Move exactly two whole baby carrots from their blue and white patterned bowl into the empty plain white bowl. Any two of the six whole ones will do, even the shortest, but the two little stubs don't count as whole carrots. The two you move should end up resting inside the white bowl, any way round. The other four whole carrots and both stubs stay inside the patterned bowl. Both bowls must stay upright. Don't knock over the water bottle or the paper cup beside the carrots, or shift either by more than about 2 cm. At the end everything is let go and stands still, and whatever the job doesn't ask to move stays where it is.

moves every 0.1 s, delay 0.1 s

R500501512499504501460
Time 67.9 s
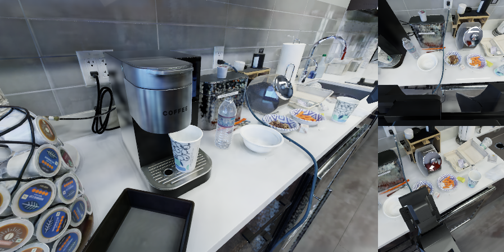C529 R616537356459568561584501554075

R499503524499507502460
R499506537498511502468
R499515543495513502490
R501520545494514502506
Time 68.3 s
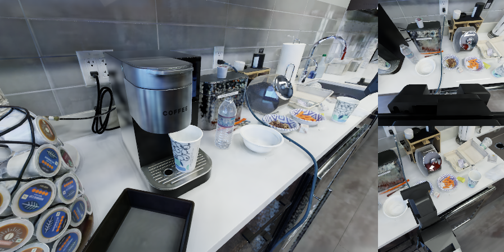C529 R615535365462566565588503548029

R502519544494515502500
R504518543495515503500
R505518544496515503500
R508520543496515503500
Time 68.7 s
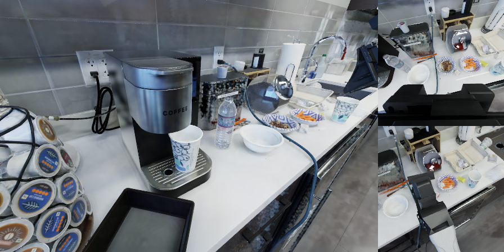C529 R616538377468566567593507537027

R509522543495515503500
R510524543495514503500
R511525543496514503500
R512526542496514503500
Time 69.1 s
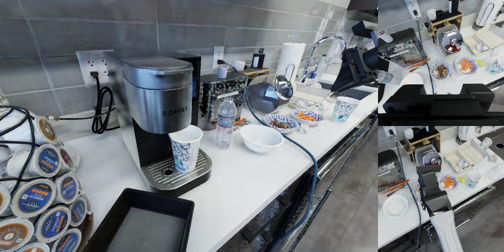C529 R619543392475566571597512522027

R513527540496514503500
R514528540496514503500
R515530539496514503500
R516531538496514503500
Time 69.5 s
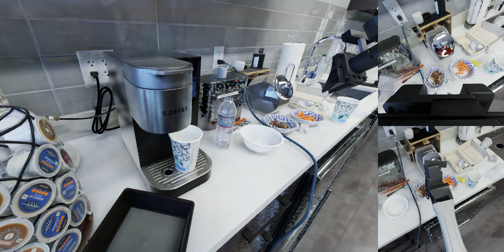C529 R623547402481566573598515511027

R518533538496514503500
R519534537496514503500
R520534536496514503500
R521535535496514503500
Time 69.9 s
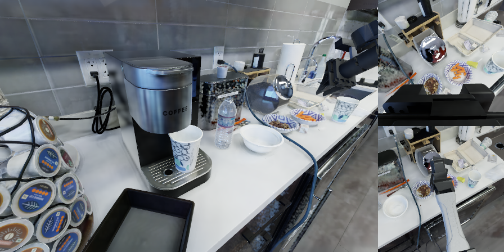C529 R628553414488566574598519498027

R522536534496514503500
R523537533496513503500
R523537531497513503500
R517531522497510502500
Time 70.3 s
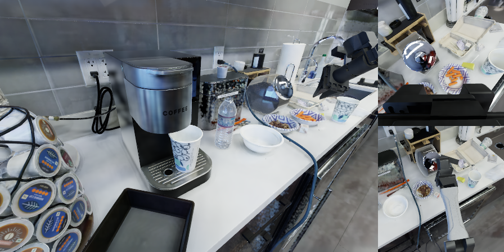C529 R635560424495567575597522486027

R515530518496509502500
R513527517497508502500
R514528516497507502500
R514529514496507501500
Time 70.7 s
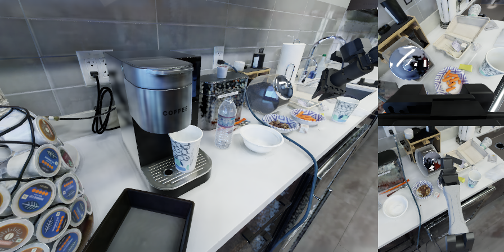C529 R639564429499566575595525479027

R511527510496505501500
R508525509496505500500
R507524508496504500500
R508526509496504500500
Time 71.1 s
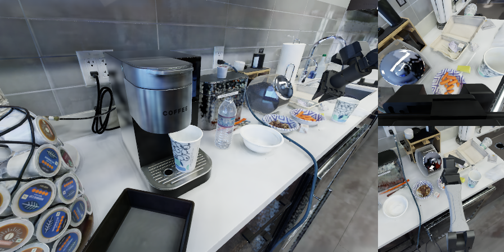C529 R642566432501566575593526476027

R510528508496505501500
R510528508496505501500
R510528508495505501500
R508530505494504500500
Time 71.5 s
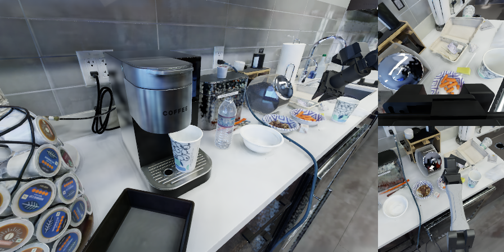C529 R643567434503565576592528473027

R506529504494503500500
R504526501494502499500
R504523501495502499500
R504523501495502499500
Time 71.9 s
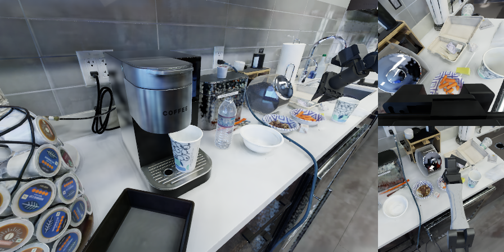C529 R644568435503565576592527472027

R504523501495502499500
R504521501495502500500
R503516500496502500500
R502507500
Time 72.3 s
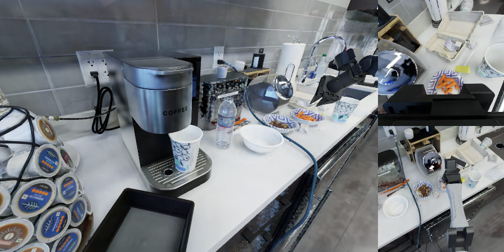C529 R645574435505569572592525470027

R500498500
R500495500
R499495500
R499495500
R499495500
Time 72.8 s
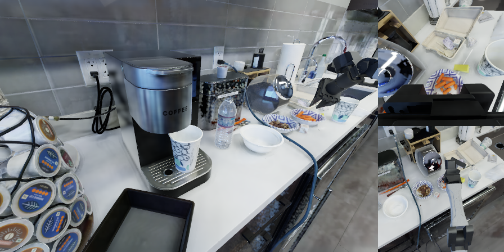C529 R645575435505569572592525469027

R500497499
R499497499
R499497499
R500497499
R500497499
R500497499
R500497499
R500497499
R500498499
R500498499
R500498499
R501500510504501499500
R503502521508503499500
R506506531511505498500
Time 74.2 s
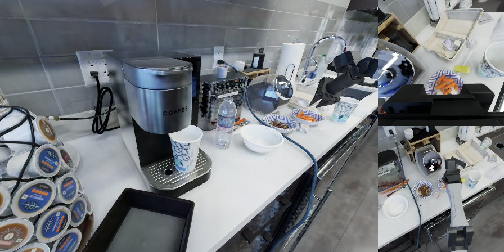C529 R645573437506566575591527469027

R508517533510507497500
R509531532507507497500
R509545530503508497500
R507558521497506497500
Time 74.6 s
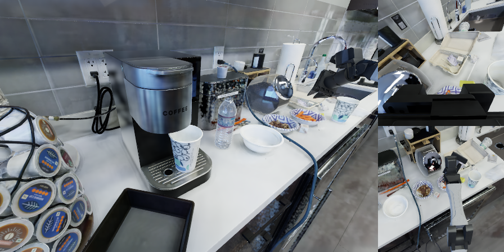C529 R647568449511549586590532470027

R505561514494504497500
R503547508494503498500
R502541504494502498500
R501540504494501499500
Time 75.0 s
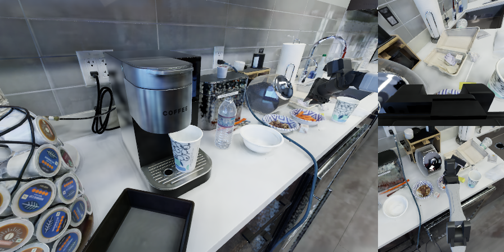C529 R648577451515551585589529466027

R500541503494501499500
R500542503494501499500
R500541503494500499500
R500542502493500499500
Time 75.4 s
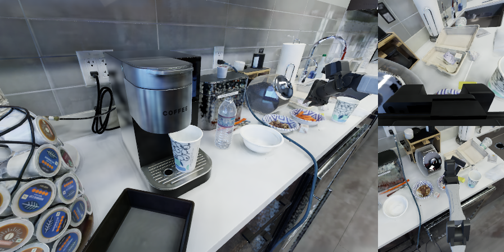C529 R648579452516552584589529466027

R500542502493500499500
R500543502493500499500
R500540501494500499500
R500535501494500499500
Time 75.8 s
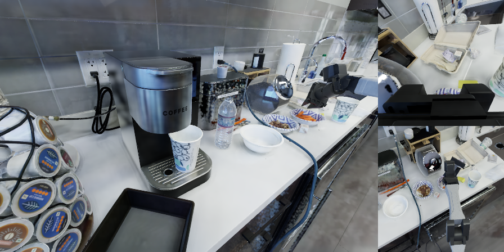C529 R648582452516553583590528465027

R500534501495500499500
R500533501495500499500
R500533500495500499500
R500533500494500499500
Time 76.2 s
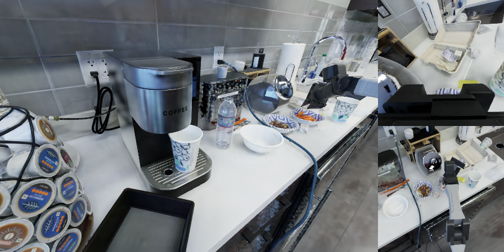C529 R648583452516553583590528465027

R500533500494500499500
R500528500495500499500
R500517500497500500500
R500504500
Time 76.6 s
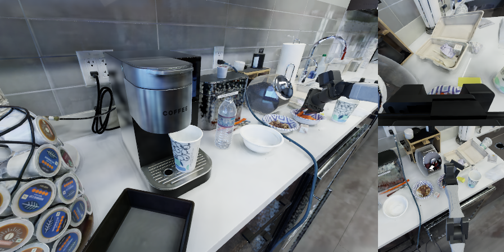C529 R648591452516557580590526464027

hold
hold
hold
R500499500500500500495
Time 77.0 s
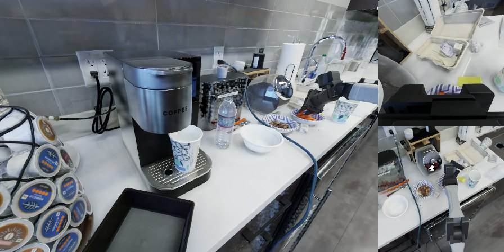C529 R648591452516557580590526464027

R500499500500500500495
R500499500500500500492
R500498500500500500492
R500498500501500500492
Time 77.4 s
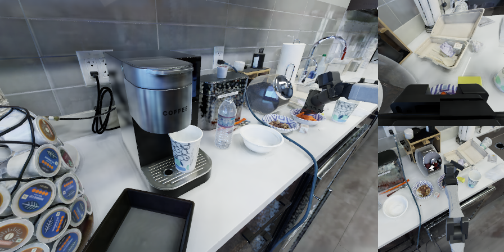C529 R648591452516557580590526464017

R500498500501500500493
R500500500500500500494
R500501498499500499495
R500500499499500499495
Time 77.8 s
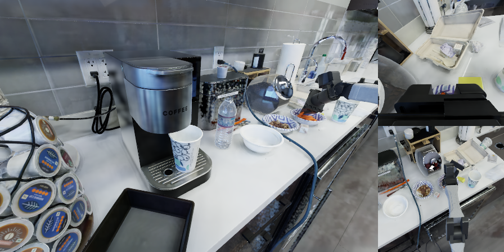C529 R648591453516557581589527464013

R501500499499500499495
R500489499501500500506
R500479499504500500500
R500462499507500500500
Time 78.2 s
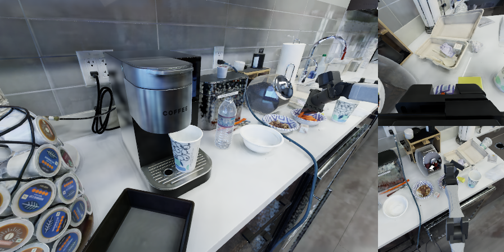C529 R648591452516557581589526463012

R501447498509500501500
R501433496511500501500
R501421495514500501500
R501429497513500501506
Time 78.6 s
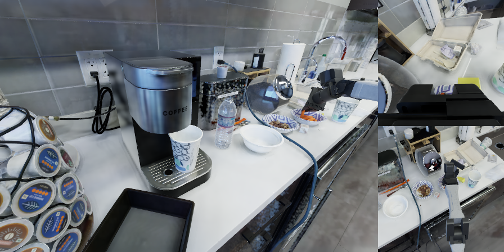C529 R648584452516555582589528464010

R500443497511500501500
R500460499508500501500
R500471499506500501500
R500473499506500501500
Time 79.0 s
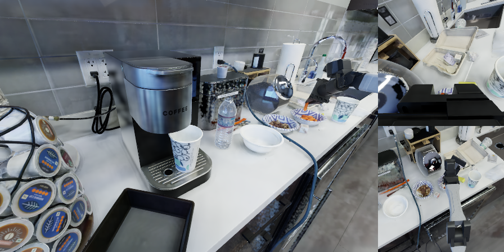C529 R648577451516551585589530466010

R500473499506500501500
R500473499505500501500
R500476500505500501500
R500483500504500500500
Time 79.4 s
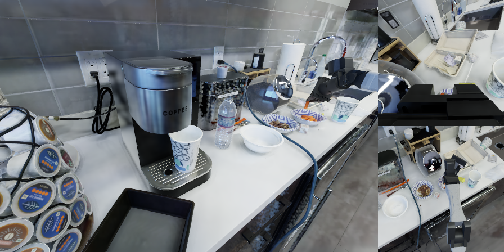C529 R648573451516549586589531466010

R500490501
R500497500
R500503501
R500504501
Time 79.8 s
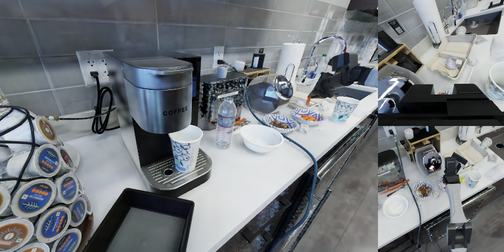C529 R648569451515546587589532467010

R500504501
R500504501
R500504501
R500504501
R500504501
R499504501
R499504501
R500503501
R500503501
R500504501
R500506500
R500506500
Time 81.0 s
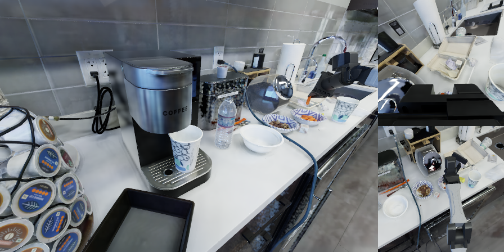C529 R649568451516545588589532467010

R500506500
R488505495498498501500
R477505490497495501500
R467504483496493502500
R457503477496491502500
R452493472497490503500
R453477470501490504500
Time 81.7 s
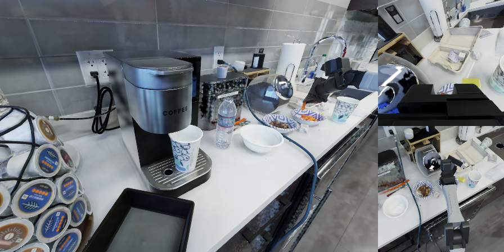C529 R639577447511553584591528470010

R457468470503491505500
R460467469503491505500
R461473469502491505500
R460480469501491505500
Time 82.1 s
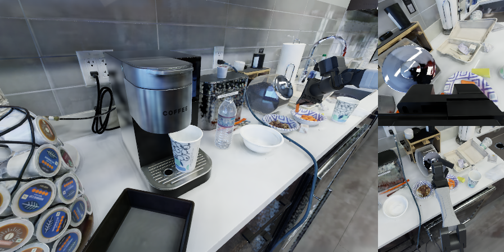C529 R626573438503554584593529479010

R459484468500491505500
R458485468499491505500
R459483468500491506500
R460482467500491506500
